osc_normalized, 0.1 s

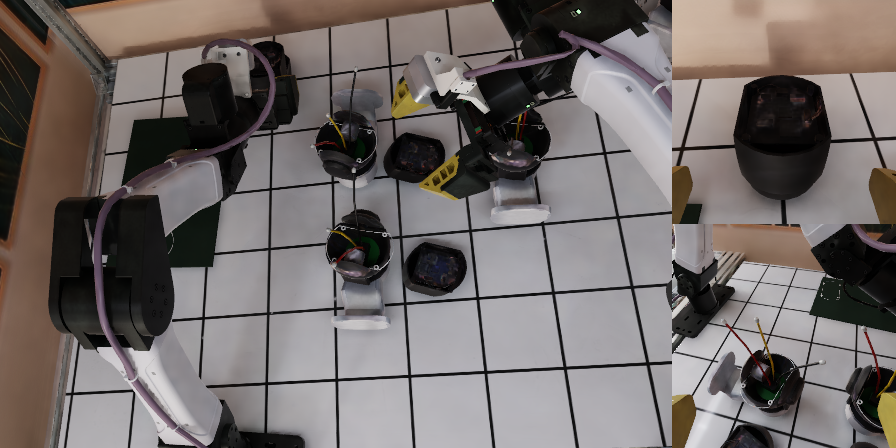R 332 48 254, -32 85 -42, 94 35 -1, 92. L 535 316 89, 86 3 -51, 4 -100 0, 87. Camera -10 -20 877, 36 22 -91, 8 -98 -20

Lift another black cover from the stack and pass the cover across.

[0.000, 0.006, -0.013, -0.006, 0.023, 0.005, -1.00, 0.026, 0.005, -0.018, 0.003, -0.005, 0.006, -0.90]
